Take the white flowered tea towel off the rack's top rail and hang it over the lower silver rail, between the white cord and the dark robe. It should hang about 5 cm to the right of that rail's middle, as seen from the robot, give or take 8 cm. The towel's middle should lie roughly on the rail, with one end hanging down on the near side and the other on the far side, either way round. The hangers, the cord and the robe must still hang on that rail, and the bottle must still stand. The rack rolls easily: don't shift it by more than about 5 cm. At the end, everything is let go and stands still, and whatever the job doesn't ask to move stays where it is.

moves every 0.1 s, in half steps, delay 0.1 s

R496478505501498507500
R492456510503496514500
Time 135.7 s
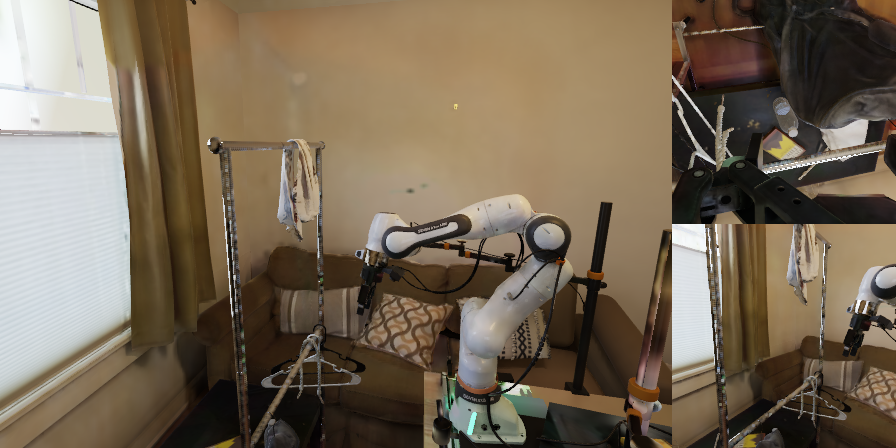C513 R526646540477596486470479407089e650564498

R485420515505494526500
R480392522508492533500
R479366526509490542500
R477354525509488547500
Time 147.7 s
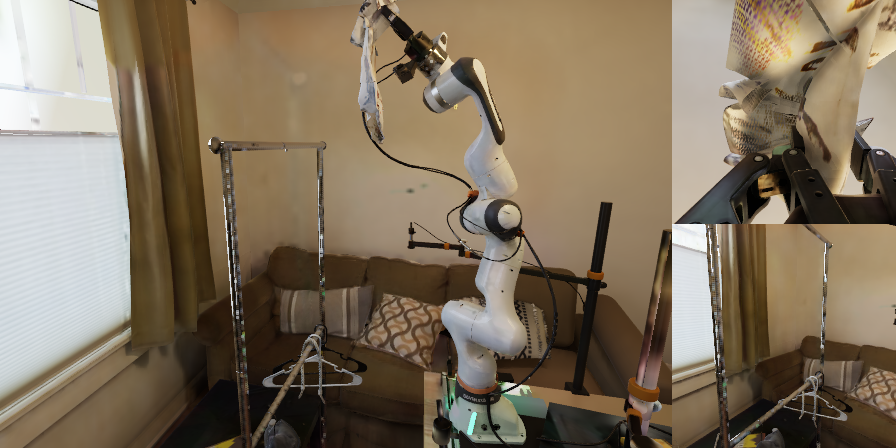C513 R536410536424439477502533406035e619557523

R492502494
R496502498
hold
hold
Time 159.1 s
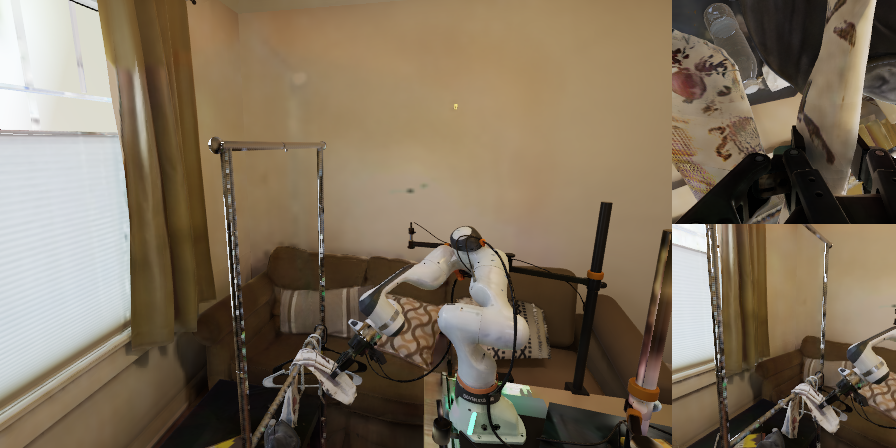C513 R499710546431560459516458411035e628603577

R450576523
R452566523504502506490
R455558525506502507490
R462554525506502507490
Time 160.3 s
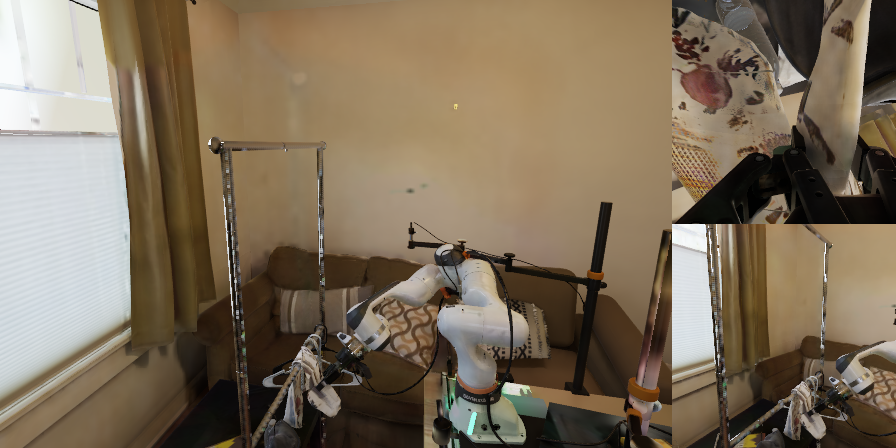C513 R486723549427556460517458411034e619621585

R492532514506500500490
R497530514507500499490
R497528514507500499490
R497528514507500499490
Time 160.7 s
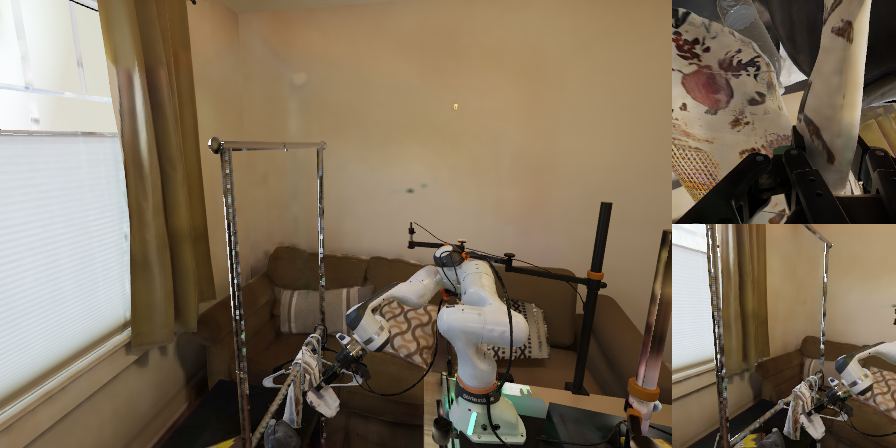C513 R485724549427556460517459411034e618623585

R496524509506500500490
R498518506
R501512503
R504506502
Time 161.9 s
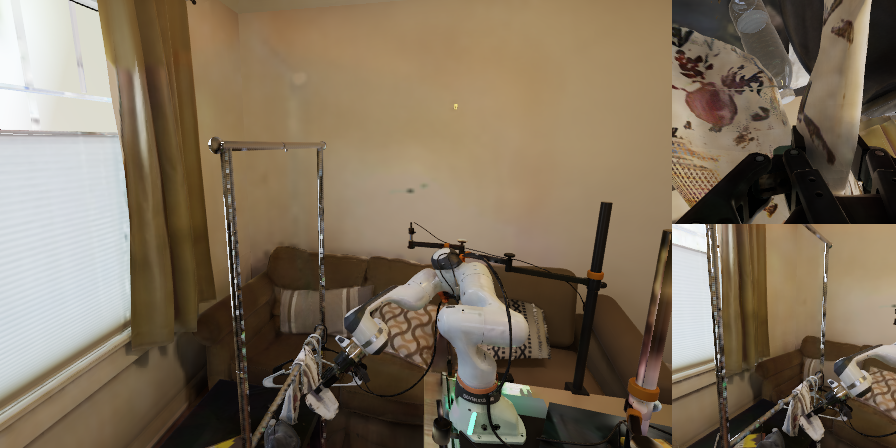C513 R485728551427557462517461409034e617626586

R504498500
R504498500
R503498499501500498540
R503498499501500498540
R503498499501500498540
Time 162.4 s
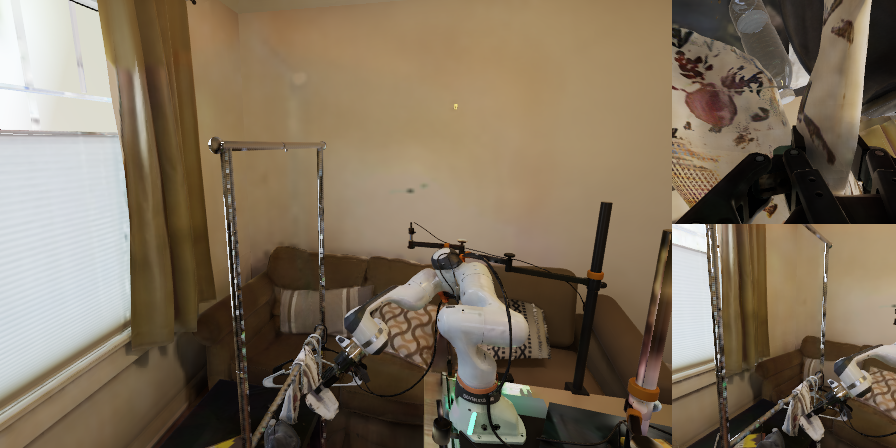C513 R485728551427557462517461409039e617626586

R502496501498500499537
R500496500498500499528
R500496500498500499519
R500496500498500499510
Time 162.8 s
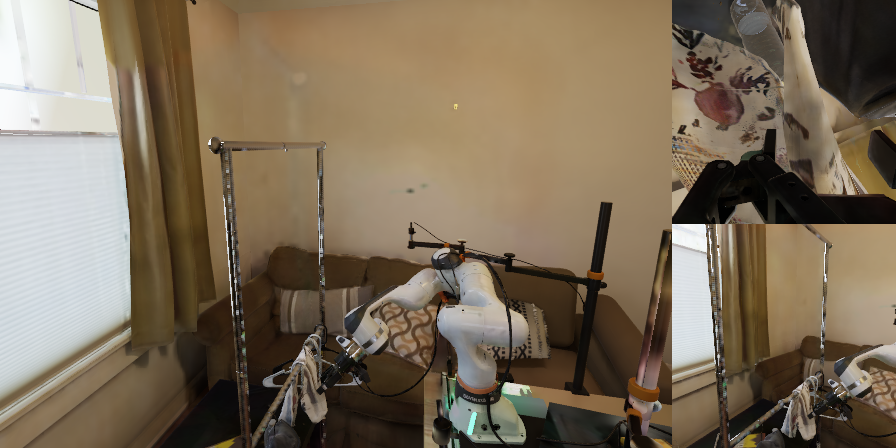C513 R485728551427557462517462409075e617625585

R499496497
R499496497
R499496497
R496496498
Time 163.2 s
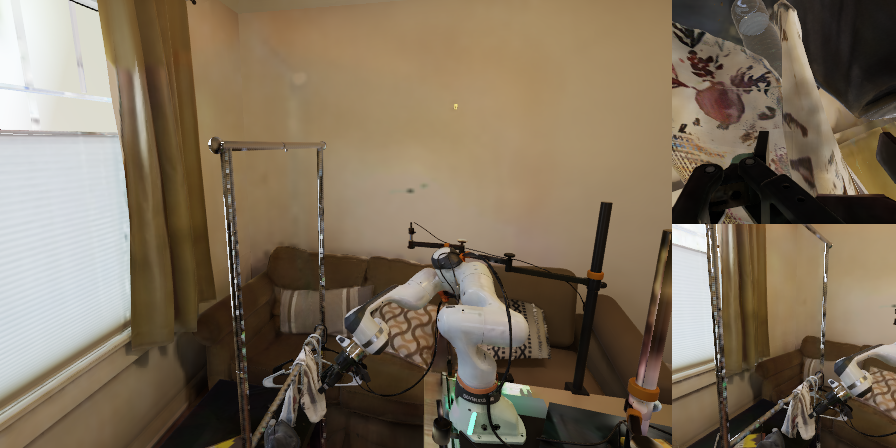C513 R485728551427557462517462409080e617625585

R496496498
R496498498
hold
R513484510499500497500
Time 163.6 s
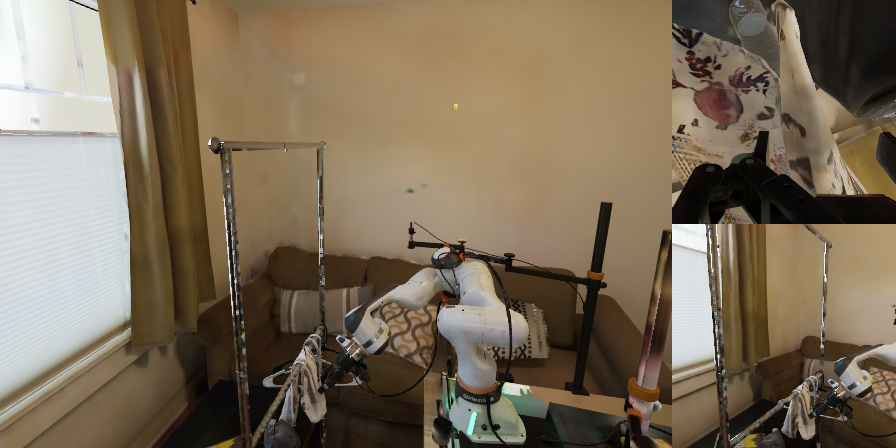C513 R485728551427557462517461409080e617624585

R527470518498500495500
R551448529497500490500
R570432535497500486500
R584420537498498480500
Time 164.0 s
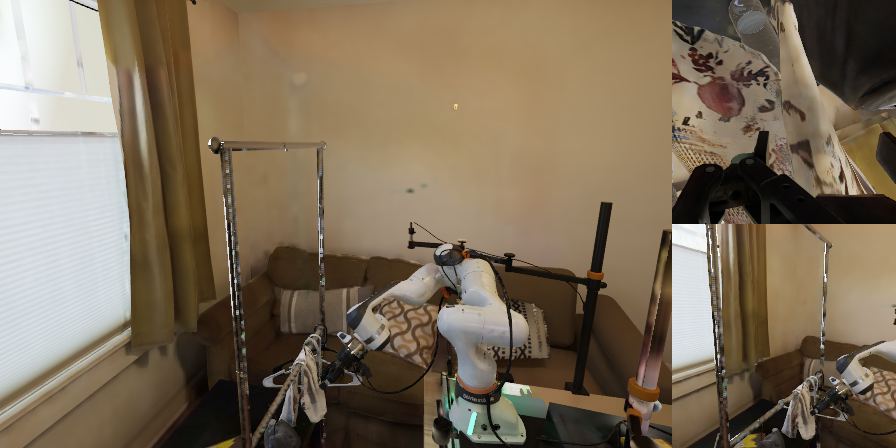C513 R489722554428557461516459410080e620615583

R590414535497498475500
R590408533499498471500
R587406531500498470500
R582408527500500468500
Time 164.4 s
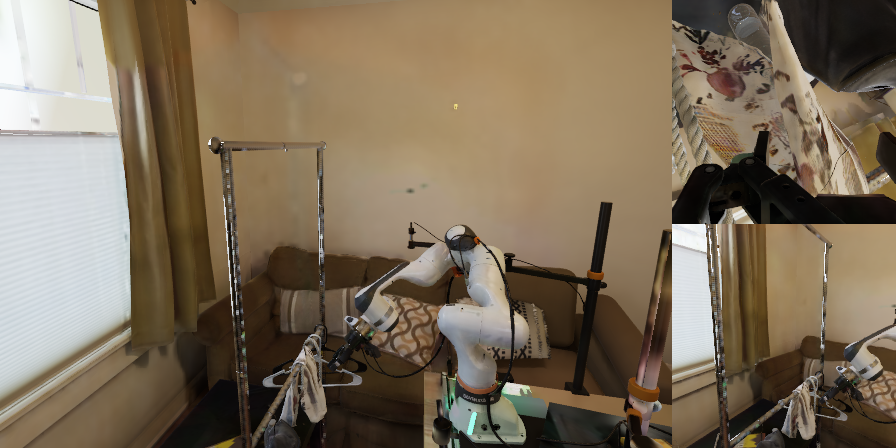C513 R498710559433561458514454412080e625597574

R577412527498500467500
R557444519502502475500
R536472513503502482500
R517492505504502491500
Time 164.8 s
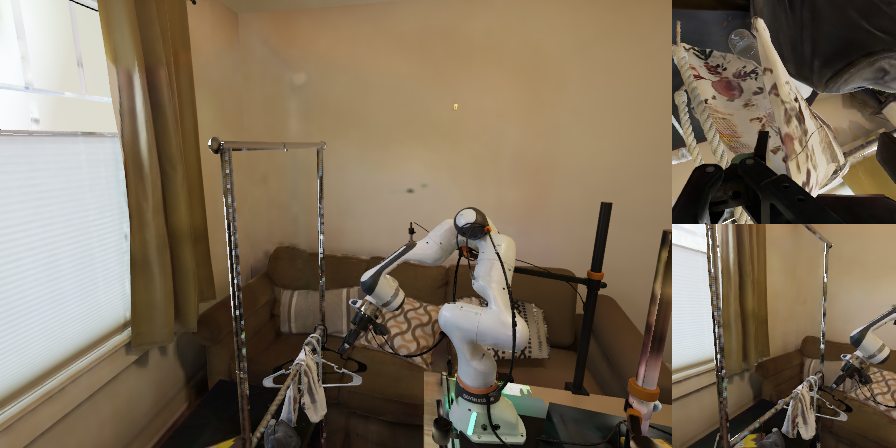C513 R508697563442569456508452413080e627577559

R503496499
R495494502
R490492504
R491492505
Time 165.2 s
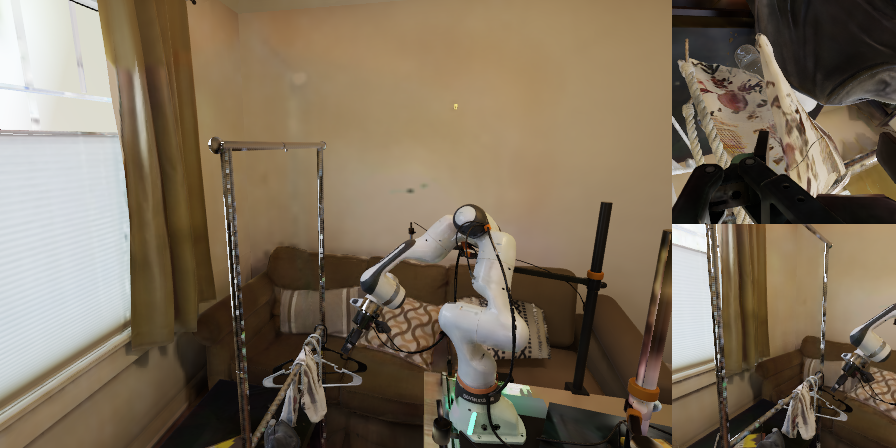C513 R510698563445572457506453412080e625573554

R491492505
R491494505
R493496506
R495496507
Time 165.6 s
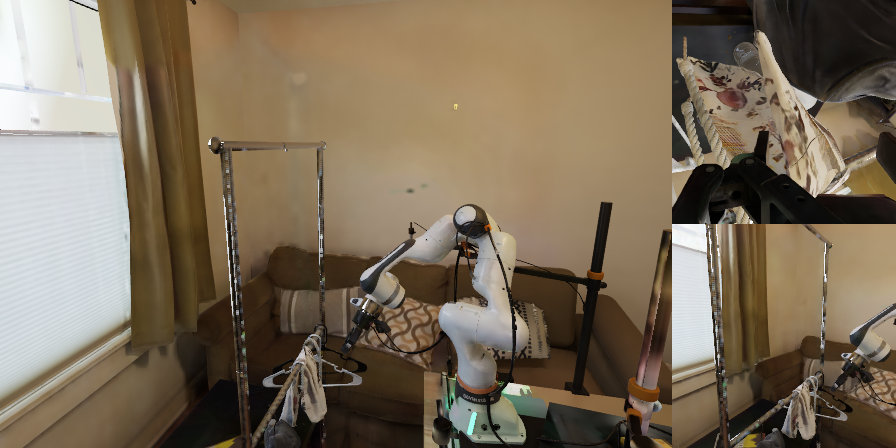C513 R510697563445572457506452412080e625573554

R496498505
R497498503
hold
hold
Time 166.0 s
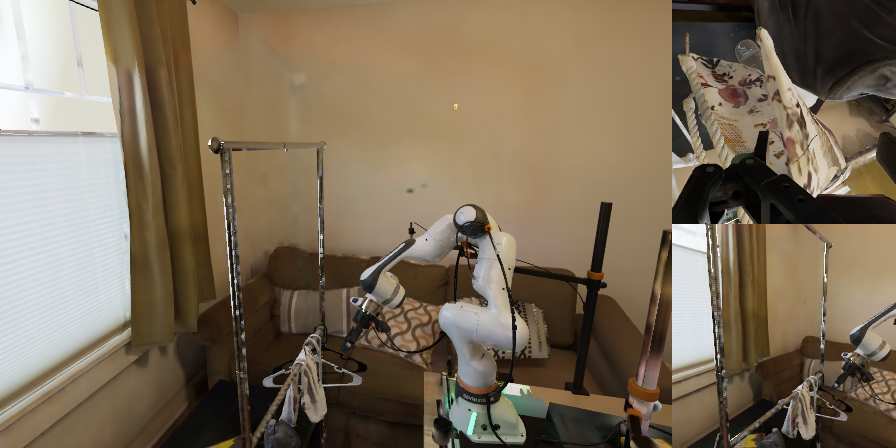C513 R509697563444571458506453412080e625573554

hold
hold
hold
hold
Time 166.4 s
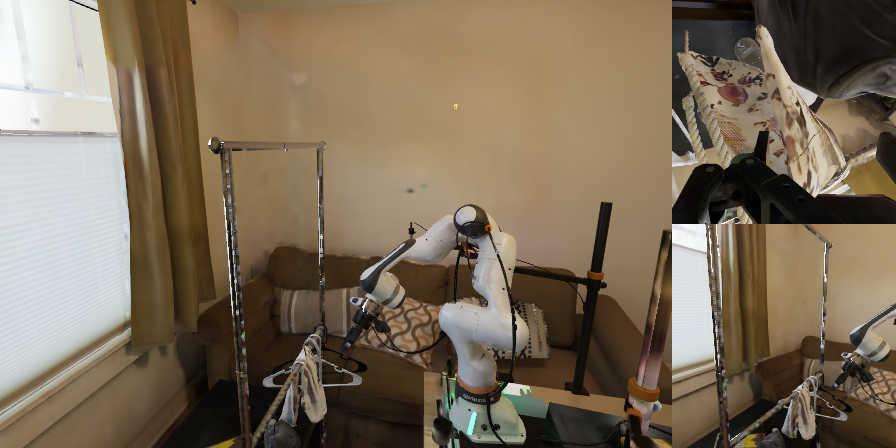C513 R509697563444571458506453412080e625573555

hold
hold
hold
hold
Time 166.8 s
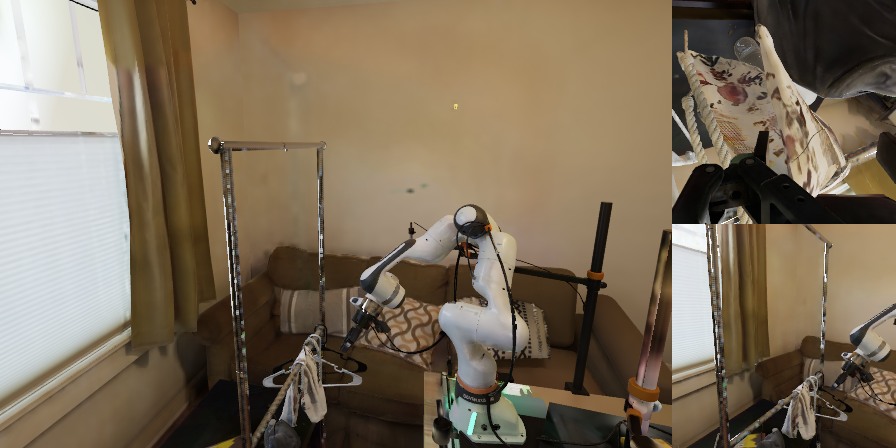C513 R509697563443571458506453412080e625574555

hold
hold
hold
hold
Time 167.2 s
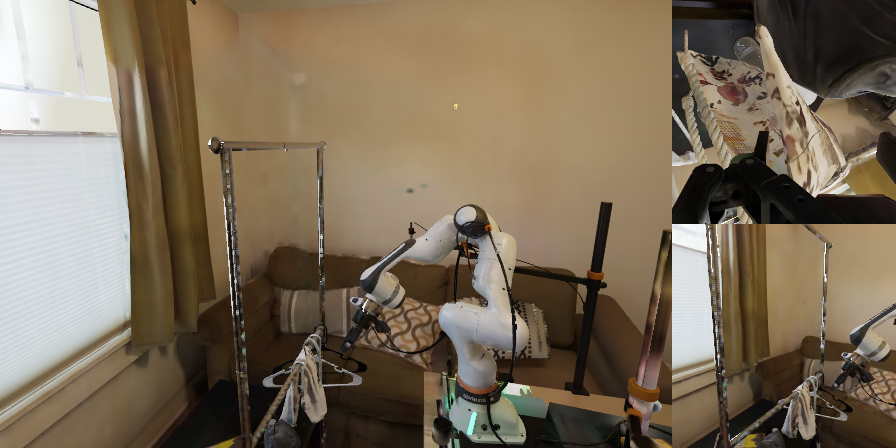C513 R509697563443571458506453412080e625574555

hold
hold
hold
hold
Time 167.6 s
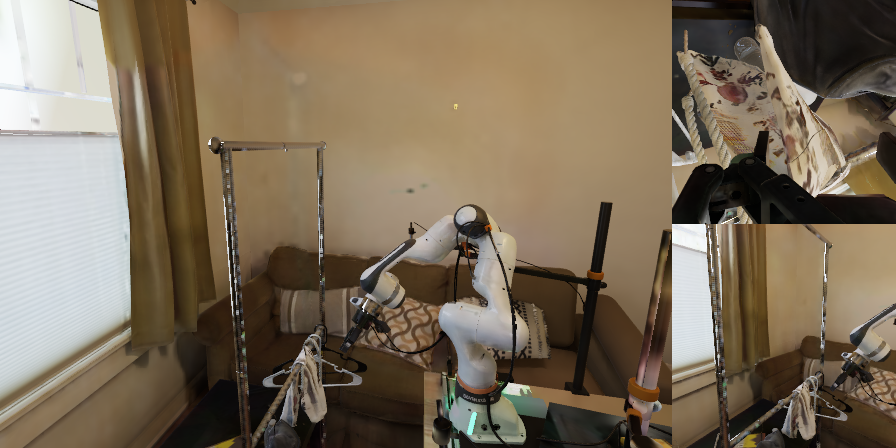C513 R509697563443571458506453412080e625574555

done
